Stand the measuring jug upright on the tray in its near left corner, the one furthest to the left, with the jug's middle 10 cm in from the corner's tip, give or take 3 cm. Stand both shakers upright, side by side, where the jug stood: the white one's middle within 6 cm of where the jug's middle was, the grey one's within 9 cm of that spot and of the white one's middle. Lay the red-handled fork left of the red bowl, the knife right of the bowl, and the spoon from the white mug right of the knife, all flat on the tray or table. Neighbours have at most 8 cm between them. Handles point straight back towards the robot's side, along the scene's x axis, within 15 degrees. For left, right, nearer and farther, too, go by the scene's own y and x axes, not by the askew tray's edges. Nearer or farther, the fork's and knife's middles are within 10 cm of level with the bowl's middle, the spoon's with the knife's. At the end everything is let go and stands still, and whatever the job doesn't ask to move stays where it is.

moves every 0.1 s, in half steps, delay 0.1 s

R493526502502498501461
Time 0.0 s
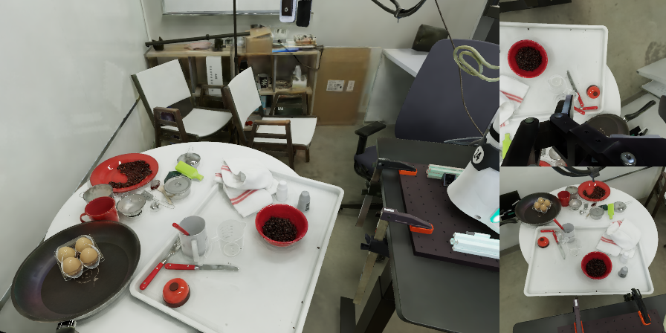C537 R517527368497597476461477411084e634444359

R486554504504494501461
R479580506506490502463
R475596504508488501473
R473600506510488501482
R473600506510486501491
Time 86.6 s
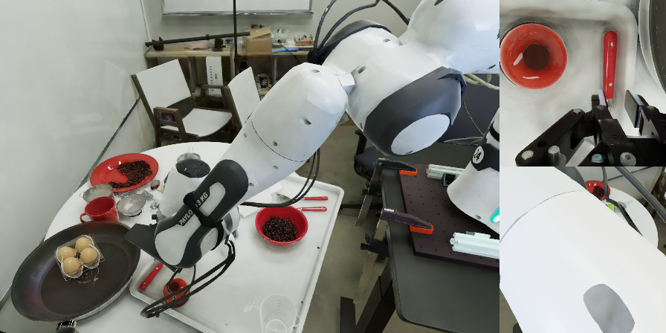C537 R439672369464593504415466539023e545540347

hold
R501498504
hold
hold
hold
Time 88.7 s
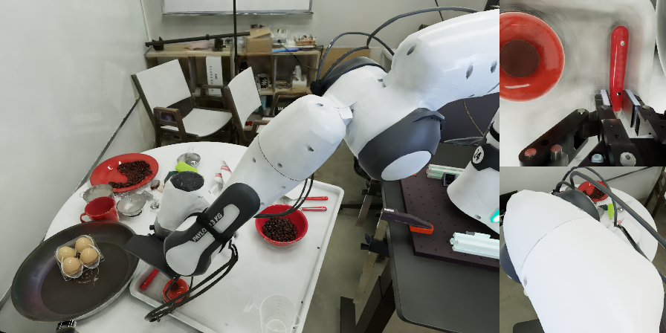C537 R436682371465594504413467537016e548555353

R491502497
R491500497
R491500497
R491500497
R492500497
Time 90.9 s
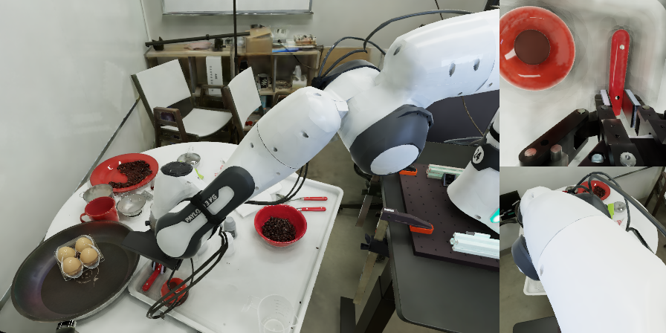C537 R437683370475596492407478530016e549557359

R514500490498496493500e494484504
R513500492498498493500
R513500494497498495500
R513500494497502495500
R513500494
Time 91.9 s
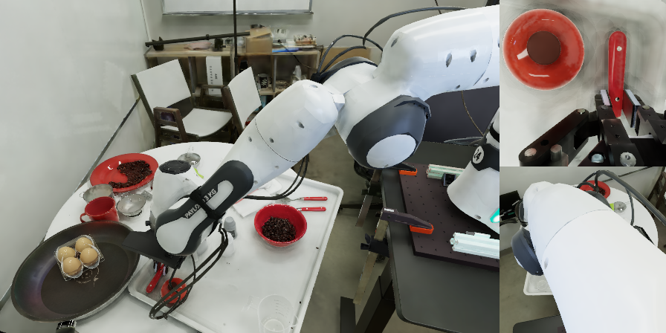C537 R438683368478597490406481529016e548555360

hold
hold
hold
R497500501502500501484
R497500501502500501484
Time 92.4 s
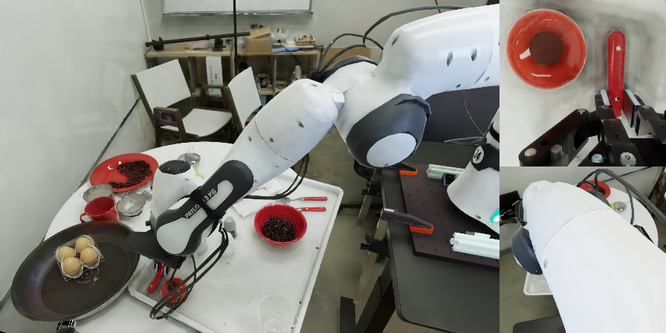C537 R439683368478597490406482529015e548555360

R497500501502500501485
R497500501502500501486
R497500501502500501486
hold
hold
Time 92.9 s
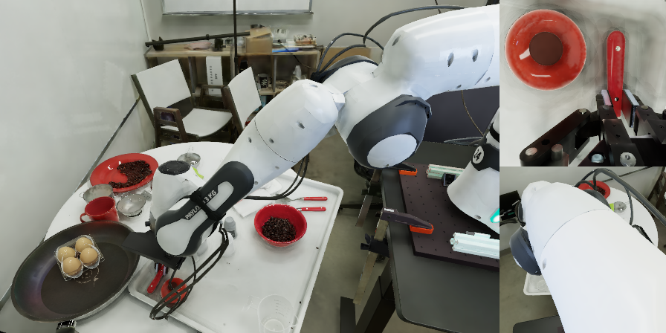C537 R439682368478597491406481529014e548554360

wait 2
R499484502499494502490
R498468499499486502490
R500444500499470502490
R499422497497456501490
R500398494496448501490
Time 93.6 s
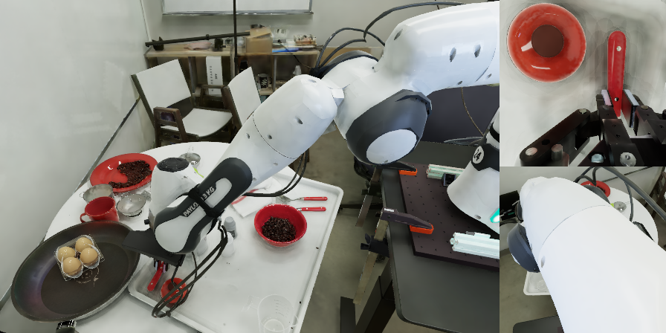C537 R438679369479597491404481519014e546549360

R504380495496442499490
R523376493497440497490
R544378489497440495490
R574402487500438494490
R600426485503438492490
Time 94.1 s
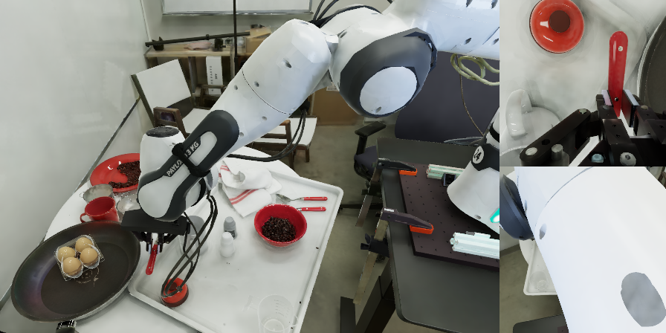C537 R438660371482597487403480486014e543530361

R617448484505438491490
R625460485506440494490
R622466488508442496490
R620468489507444498490
R615470490507444498490
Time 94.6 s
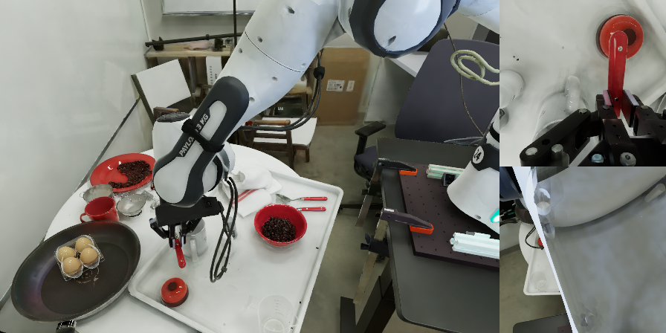C537 R457656370493599488413488453014e544512361

R612470493506444500490
R608470493504444499490
R606470493504444499490
R603470494504444499490
R601468494504444499490
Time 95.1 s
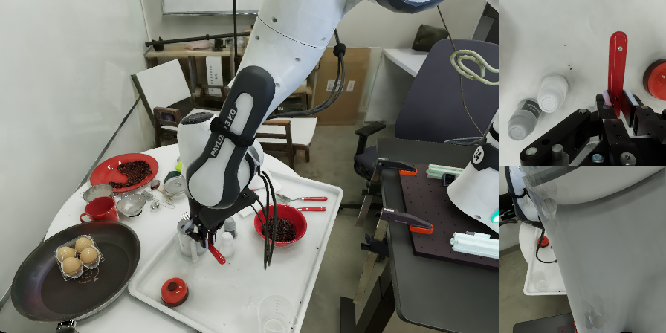C537 R477656370501600492432495427014e546501361

R599470493502444501490
R599470493500446500490e527434521
R597470492500446500490
R595470494501444498490
R593472493499444497490
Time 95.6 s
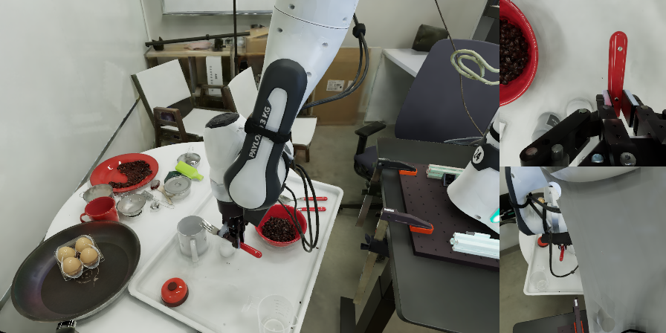C537 R497655370509600496457500410014e549493362

R591476492498444499490
R589486494496446499490
R587494493496446499490
R577512492496450499490
R568526493496452501490
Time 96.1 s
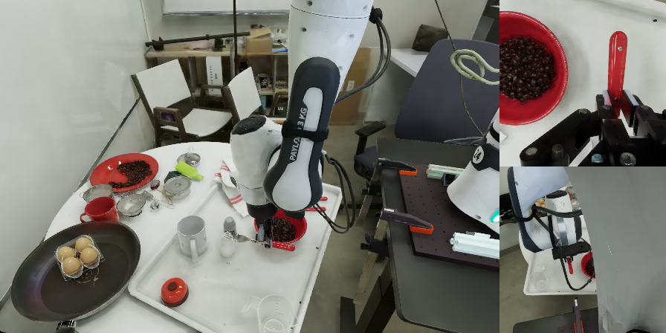C537 R516656371516599500487502401014e550490362

R544548494495462503490
R525570494495472503490
R503588492496482505490
R485592493496488507490
R473580491495490509490
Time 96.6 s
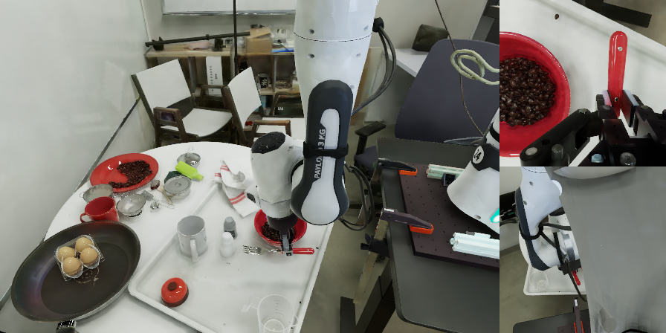C537 R526666371519598502501502400014e548496362

R467572491495492509490
R466560493495492509490
R466552493495494509490
R467546491495494509490
R469536492493494508490
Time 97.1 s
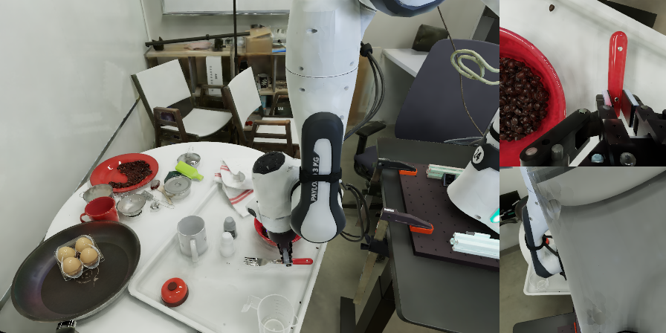C537 R526676371519598503502503400014e545505362

R470530490493494508490
R470528490493494508490
R470528490495496509490
R472528491495496509490
R472528491495496509490
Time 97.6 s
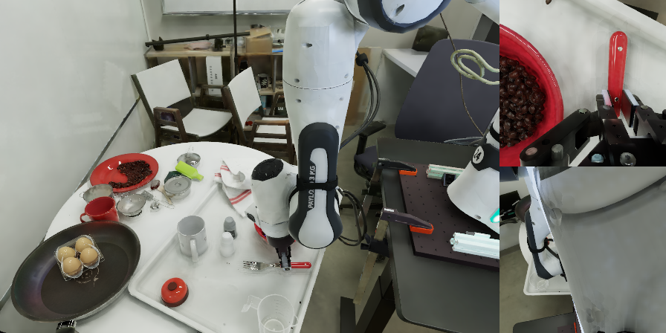C537 R526679371519598503502502400014e544509363

R474522489495496509490
R472516489495496509490
R472510489495496509490
R472508489496496507490
R474506489496496507490
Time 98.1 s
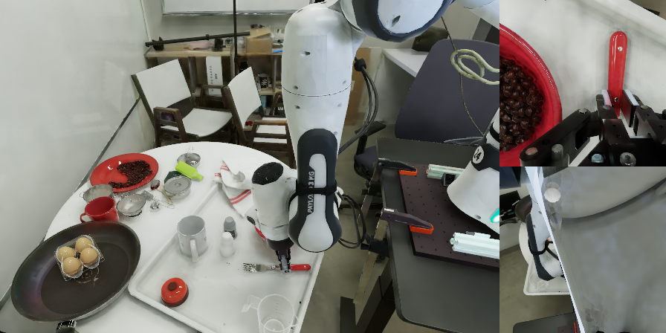C537 R526681371519598503503502400014e544512363

R474506489494496506490
R480506491494496506490
R487506496496498505490
R494504500
hold
